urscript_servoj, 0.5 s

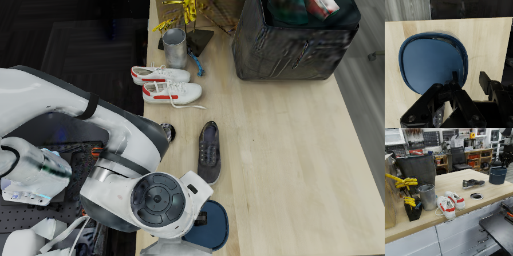R joints -1 -1 -22 -140 1 139 -113, 447 -187 174, 3 1 -100, -100 5 -3, 41. Camera 481 -261 845, 2 46 -89, 100 -6 -1
servoj([-0.0215, -0.0243, -0.3854, -2.4407, 0.0256, 2.4301, -1.9661])
rq_move(137)

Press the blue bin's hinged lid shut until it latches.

servoj([-0.0212, 0.0692, -0.3781, -2.4405, 0.0481, 2.4943, -1.9682])
rq_move(138)
